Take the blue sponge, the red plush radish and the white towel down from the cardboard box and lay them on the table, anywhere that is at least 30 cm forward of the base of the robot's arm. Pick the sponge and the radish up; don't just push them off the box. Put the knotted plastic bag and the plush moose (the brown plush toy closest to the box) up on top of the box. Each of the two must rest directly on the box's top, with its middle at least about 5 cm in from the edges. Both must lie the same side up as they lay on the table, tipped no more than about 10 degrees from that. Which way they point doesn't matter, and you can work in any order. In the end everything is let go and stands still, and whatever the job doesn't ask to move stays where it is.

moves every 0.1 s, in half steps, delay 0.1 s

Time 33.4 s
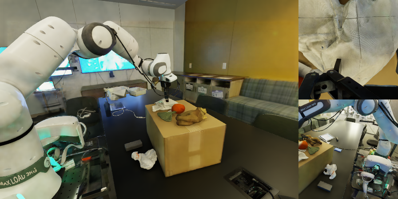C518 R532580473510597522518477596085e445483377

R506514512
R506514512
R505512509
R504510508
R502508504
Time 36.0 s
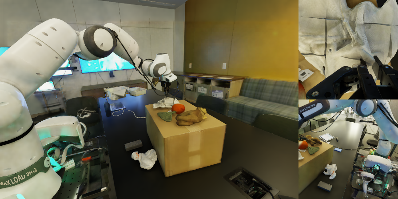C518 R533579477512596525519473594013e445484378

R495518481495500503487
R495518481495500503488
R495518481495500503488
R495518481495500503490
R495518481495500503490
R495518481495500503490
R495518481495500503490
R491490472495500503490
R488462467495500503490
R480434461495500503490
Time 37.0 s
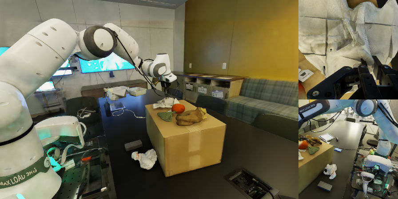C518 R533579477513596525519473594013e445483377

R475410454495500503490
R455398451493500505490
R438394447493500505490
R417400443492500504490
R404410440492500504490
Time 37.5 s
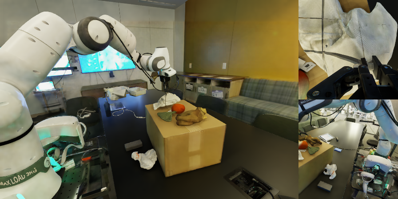C518 R530566476512596527519471594012e441476374

R395422430492500504490
R395432420490500502490
R400442404492500501490
R406450393493500499490
R415462382494500498490
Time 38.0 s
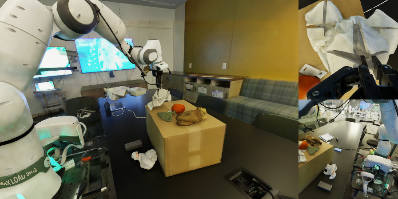C518 R515557471510596526519473594012e433463367

R420470373494500498490
R427478368495500496490
R429482365
R432486365
R433488366
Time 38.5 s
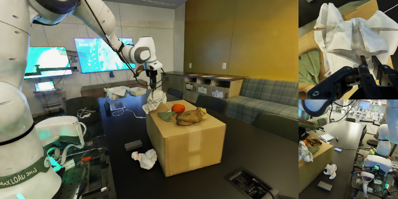C518 R505557455510596525521474594012e424453357

R436490366497496497490
R438492367497494497490
R438492367497492497490
R438492370497492497490
R437492371497490497490
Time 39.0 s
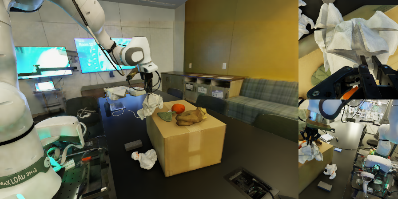C518 R498559438511597523522475594012e417446346

R436492373500490497490
R434494375500488497490
R432494375500486497490
R432498378500486497490
R431500379501484498490
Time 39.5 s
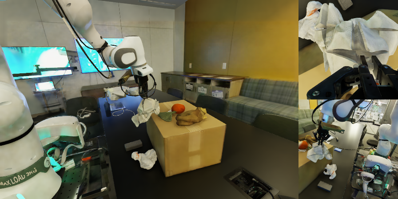C518 R490561422510597523519476595012e410442335

R435506380501484498490
R436510381501484498490
R445518383501482498490
R450524387501482498490
R459532389503482500490
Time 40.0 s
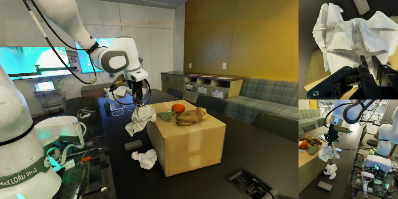C518 R483566405509597522513477596012e404440326

R465538394503482500490
R472544398503482500490
R477546401503484500490
R482550408503484500490
R485554413503484500490
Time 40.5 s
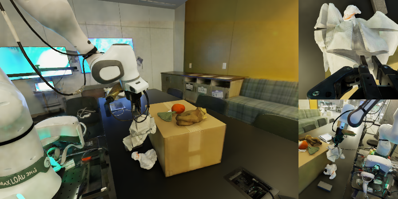C518 R483575388508597523507476597012e404440322

R492558418503482500490
R494564425500482500490
R498568429500482500490
R503570433500482500490
R506572435500482500490
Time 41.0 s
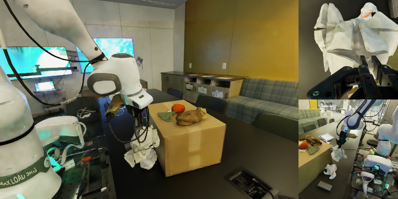C518 R486586374507597525501475597012e410441325

R512572438499480502490
R521570440497480500490
R527570442497480500490
R528572446499480502490
R529572449500480503490
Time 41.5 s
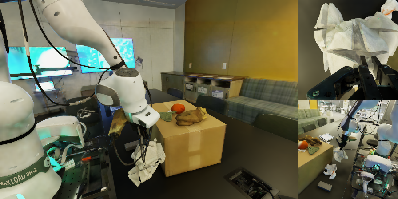C518 R491598362507597524494476597012e420445337

R533572447502480504490
R534572445503482505490
R534572448505482504490
R535570451505482504490
R535570454506482502490
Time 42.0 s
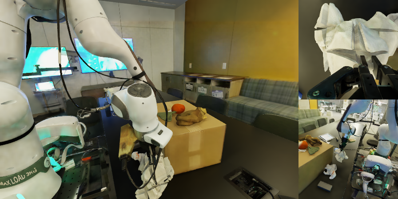C518 R498611350504597523487478597012e433454350

R537570455506484502490
R537570458507486501490
R537570458507486501490
R536572462509488502490
R536574465509488502490
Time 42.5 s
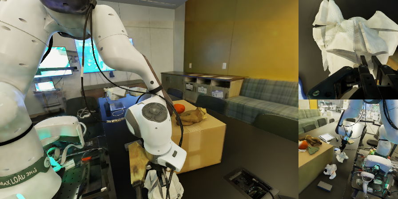C518 R506624340502597522482478596012e446465356

R525552482507490501490
R519552492508492499490
R513548506508492499490
R510546510508494499490
R508530509508494499490
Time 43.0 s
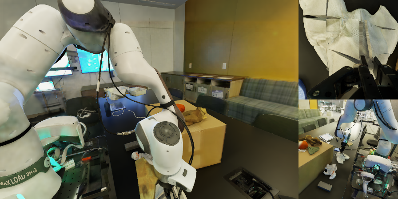C518 R510635336500598522480478595012e455476357

R504524511508494499490
R501518514510496498490
R500516518510496498490
R499512517510496498490
R500510516510496498490
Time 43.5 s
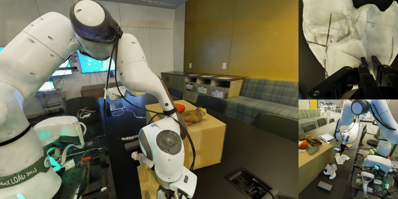C518 R510642336500597522479478595012e459481358

R500506513507496498490
R497508513507496498490
R497512513507496498490
R497516513507496498490
R497514513507496498490
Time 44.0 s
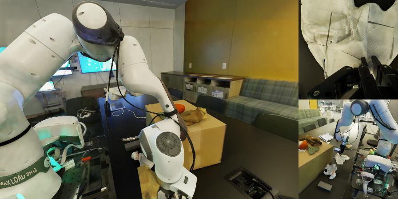C518 R511643337501597523479478595011e459482359

R497512510506496499490
R497512510506496499490
R497512510506496499490
R495512509506496499490
R494510511506496499490
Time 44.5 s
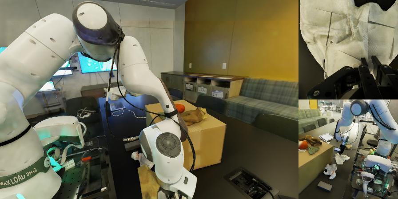C518 R511643337501597523479477595011e460483358

R494510511506496499490
R494510511506496499490
R494510511504496501490
R494510511504496501490
R494510511504496501490
R494510511504496501490
R494510511504496501490
R494510511504496501490
R494510511504496501490
R494510511504496501490
R492510509504496501540
R492510509504496501540
R492510509504496501540
R494510508504496501540
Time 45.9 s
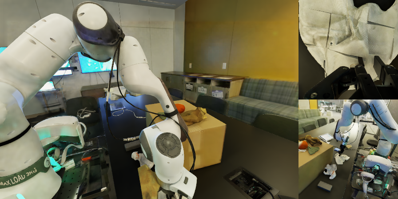C518 R512643338501597524479477595029e460483358

R491510505504496501540
R491506498504496501540
R493476487503498500538
R494448479503498500529
R485430496500498497520
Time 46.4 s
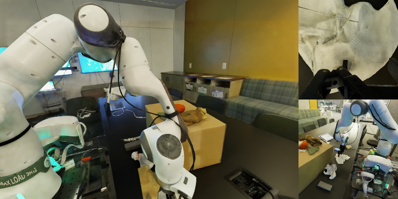C518 R511644338500597524478476595073e460482358

R476414517498500496512
R468414549497500495500
R459420572493500492500
R452432587491502492500
R447444594491504492500
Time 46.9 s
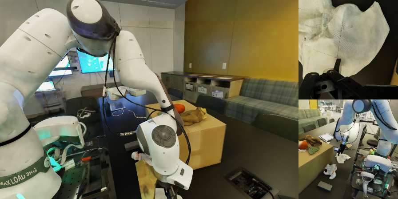C518 R508638344503598521476480595085e455478360

R446454592491506492500
R449458588491508492500
R453462583492508491500
R457462581492506491500
R460464581493506492500
